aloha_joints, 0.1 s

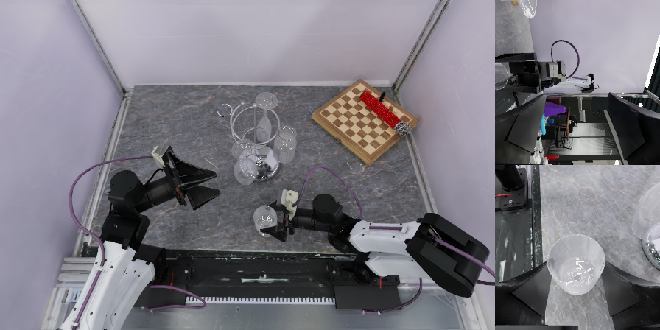R joints 50 68 8 46 -26 -7, 138 -21 98, 20 95 -22, 98 -21 0, 67. L joints -12 29 29 -1 51 -90, 151 114 310, 45 -89 -1, 2 0 100, 90. Camera -167 9 952, 50 3 -87, 1 -100 -3
[-0.212, 0.503, 0.501, -0.010, 0.883, -1.565, 1.00, 0.879, 1.191, 0.138, 0.805, -0.458, -0.116, 0.75]

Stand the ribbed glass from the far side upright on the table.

[-0.212, 0.502, 0.501, -0.010, 0.883, -1.565, 1.00, 0.868, 1.367, 0.078, 1.138, -0.478, -0.066, 0.63]
